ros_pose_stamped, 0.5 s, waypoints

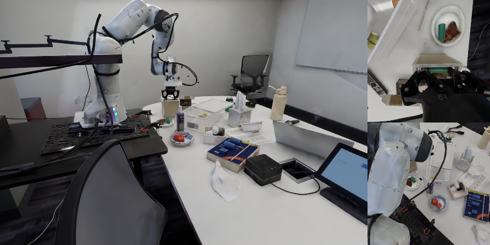R 458 397 127, -4 0 -100, -97 26 3, 60. Camera -42 -1002 580, 37 84 -39, 92 -40 0
pose: {position: {x: 0.4582, y: 0.3965, z: 0.1266}, orientation: {x: 0.609, y: -0.793, z: -0.009, w: 0.015}}
gripper: {position: 0.0599}

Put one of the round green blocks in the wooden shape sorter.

pose: {position: {x: 0.4643, y: 0.4014, z: 0.1184}, orientation: {x: 0.612, y: -0.791, z: 0.001, w: -0.001}}
gripper: {position: 0.0195}
